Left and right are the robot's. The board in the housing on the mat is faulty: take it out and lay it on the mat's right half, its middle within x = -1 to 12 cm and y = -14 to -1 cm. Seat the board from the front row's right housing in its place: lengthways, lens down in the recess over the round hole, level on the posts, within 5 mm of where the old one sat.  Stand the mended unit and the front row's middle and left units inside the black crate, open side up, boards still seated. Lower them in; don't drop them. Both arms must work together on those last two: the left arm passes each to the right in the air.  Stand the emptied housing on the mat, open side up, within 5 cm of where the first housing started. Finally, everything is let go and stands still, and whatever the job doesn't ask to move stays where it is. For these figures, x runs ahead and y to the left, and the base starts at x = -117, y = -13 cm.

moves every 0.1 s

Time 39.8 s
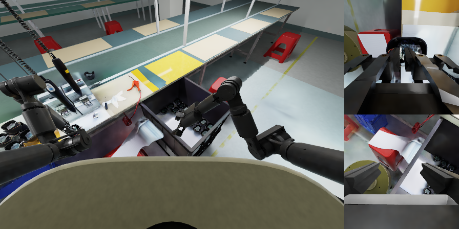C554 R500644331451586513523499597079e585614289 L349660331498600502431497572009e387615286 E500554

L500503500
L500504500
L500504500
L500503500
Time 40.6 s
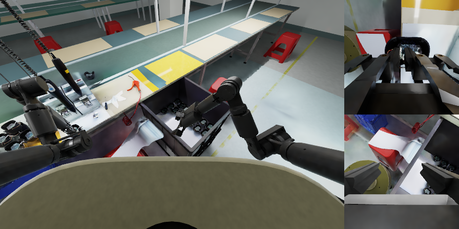C554 R500644331451586513523499597079e585614289 L349662331498600502431497572009e387615286 E500554

L500500500
L500500500
L500500500
L500499500
L500498499
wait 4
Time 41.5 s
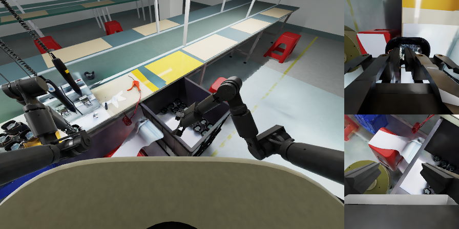C554 R500644331451586513523499597079e585614289 L349662331498600502431497572009e387616285 E500554

L501500500500500500514
L500500500500500500509
L500501500500500500505
hold
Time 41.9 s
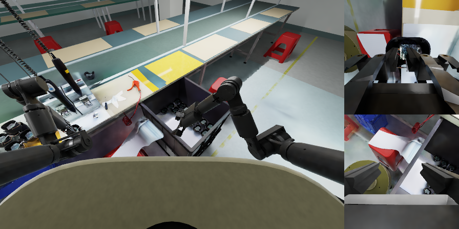C554 R500644331451586513523499597079e585614289 L349662331498600502431498572018e387615286 E500554

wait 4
L500495500
L500490500
L501484498501500501500
L503479496502501502500
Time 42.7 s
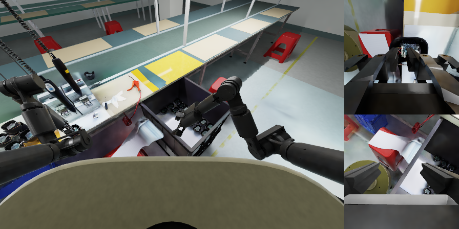C554 R500644331451586513523499597079e585614289 L350659330498600502431497572017e387615286 E500554

L510490489505503505500
L515501482508504508500
L513505483502503504500
L509504488496502501500e515501501
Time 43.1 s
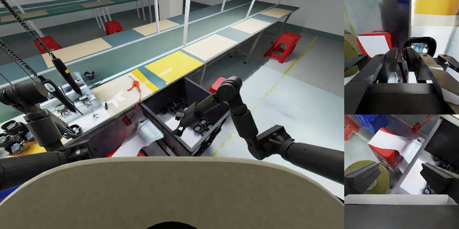C554 R500644331451586512523499597079e585614289 L355656324491599508435488575017e394621280 E500554

L504501495e512498505
L502501499
hold
hold
L499503503501497500500
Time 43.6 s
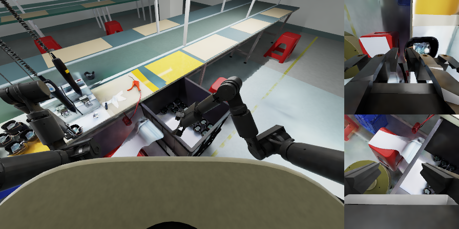C554 R500644331451586513523499597079e585614289 L355657323490599507435488575017e397620281 E500554

L499506505502494501500
L498510504502497502500
L498513503
L498513502502500500500e510504494
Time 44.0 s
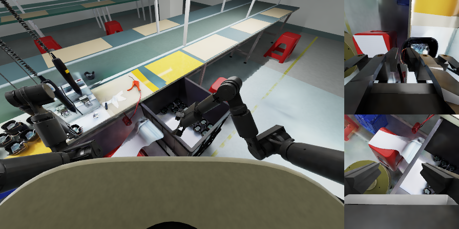C554 R500644331451586513523499597079e585614289 L354660325488599510432485572017e398622279 E500554

L499512501e511504494
L500507500501499501495
L500502500500500501495
L500500500500500500495
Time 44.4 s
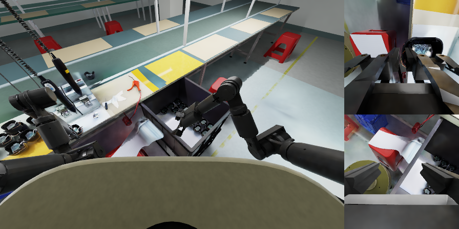C554 R500644331451586513523499597079e585614289 L354663325488599511432484572012e401623278 E500554

L500500500500500500495
L500500500500500500495
L500500500500500500495
hold
